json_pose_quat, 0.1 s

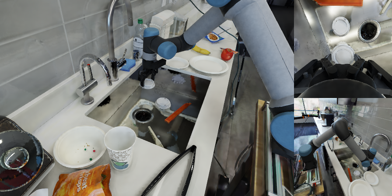R 671 -209 -71, 1 0 -100, 26 97 0, 81. Camera 292 603 512, 33 -72 -61, -89 -46 5
{"arm": {"position": [0.671, -0.209, -0.071], "rotation": [0.004, 0.131, 0.991, -0.001], "gripper": 0.081}}

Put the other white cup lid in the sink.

{"arm": {"position": [0.664, -0.205, -0.146], "rotation": [0.002, 0.132, 0.991, 0.000], "gripper": 0.071}}
